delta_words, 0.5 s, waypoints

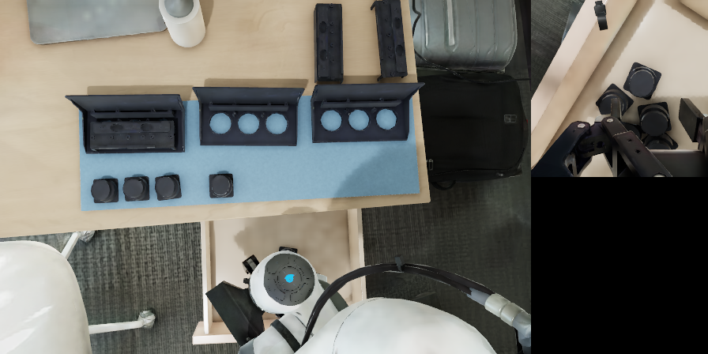R 35 924 -170, -6 97 -23, -58 15 80, 58. Camera 793, 4 100 7, 100 -4 0

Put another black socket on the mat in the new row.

R left 5 down 80 near 17 tipaway 0 close 1
